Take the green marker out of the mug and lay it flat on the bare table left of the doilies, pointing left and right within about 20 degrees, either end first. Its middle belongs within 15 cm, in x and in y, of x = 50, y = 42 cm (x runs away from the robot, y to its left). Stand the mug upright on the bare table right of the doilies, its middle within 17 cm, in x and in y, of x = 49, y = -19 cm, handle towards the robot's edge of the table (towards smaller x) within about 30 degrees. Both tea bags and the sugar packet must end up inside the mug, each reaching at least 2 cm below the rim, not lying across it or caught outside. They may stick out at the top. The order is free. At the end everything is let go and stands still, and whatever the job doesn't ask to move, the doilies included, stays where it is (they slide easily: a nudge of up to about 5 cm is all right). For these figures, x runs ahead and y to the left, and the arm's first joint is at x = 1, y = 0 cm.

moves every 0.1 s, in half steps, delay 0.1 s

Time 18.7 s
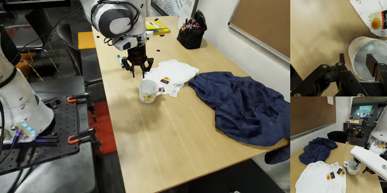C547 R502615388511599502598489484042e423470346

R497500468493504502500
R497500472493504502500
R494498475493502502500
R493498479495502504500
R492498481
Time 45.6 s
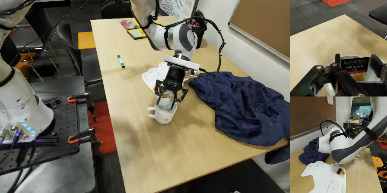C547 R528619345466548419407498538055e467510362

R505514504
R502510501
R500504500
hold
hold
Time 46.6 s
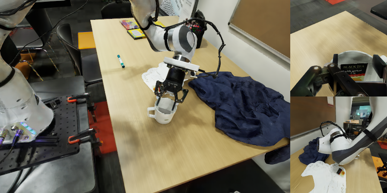C547 R529621345467549419407500538061e467511362

hold
hold
hold
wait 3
R501474508517494498500
R504450518532490495500
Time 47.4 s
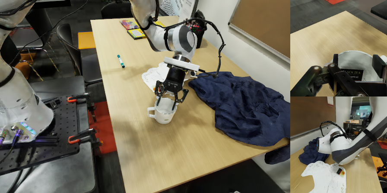C547 R529621346467550420407499537061e467510362

R498446542543486493500
R485448562552484492500
R473468580553484493515
R467486591552482495515
R464498569538488497512
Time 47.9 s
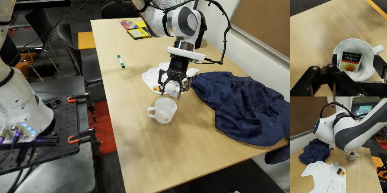C547 R534613356479571433404496527069e460497356

R466506567538488497500
R468514574541486496500
R471512556534490499500
R472516559537490498500
R473522568542488498500
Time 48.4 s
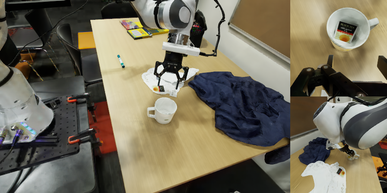C547 R533615370487586450401495516076e455490353

R474538576548484497500
R472546575549484495500
R472536549535490497500
R471536541531490499500
R473536538528490499500
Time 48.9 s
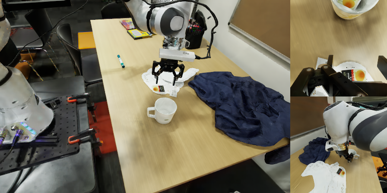C547 R533622383495596474400496505076e454487349

R475532536526492500500
R475532532523494500500
R477530530523494500500
R478530528520496500500
R480526522516496502500
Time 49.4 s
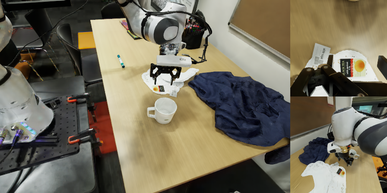C547 R532627389499599487400499499076e454487347

R481526521515498504500
R483524522515498504500
R483524522515498504500
R482522519513498503500
R482520516510498503500
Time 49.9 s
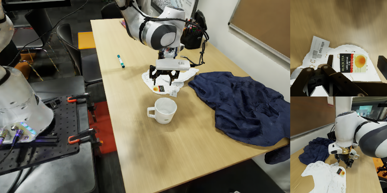C547 R531630391500600494400500496076e456488345

R482520516510500503500
R483516515508500503500
R483514512508500503500
R483512509505500504500
R484510508505502504500
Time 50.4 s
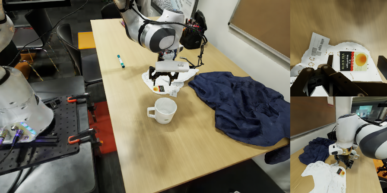C547 R531631393501600497400500494076e456489345

R484510508505502504500
R484508508505502504500
R485508506
R490506503
R496502502
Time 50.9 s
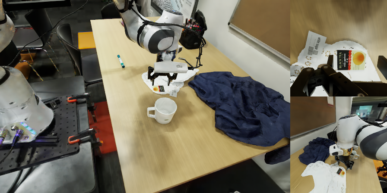C547 R529632393499600499400499495076e457489344

hold
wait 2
R502522501
R502544501
R500560500
R504570498
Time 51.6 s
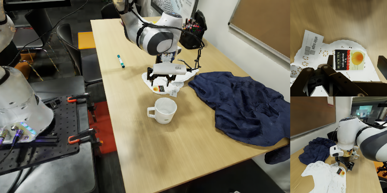C547 R528635394498600501400498495076e458490344

R508558496
R512544497
R516528499495498496500
R518518499494498495500
R518510499494498495500
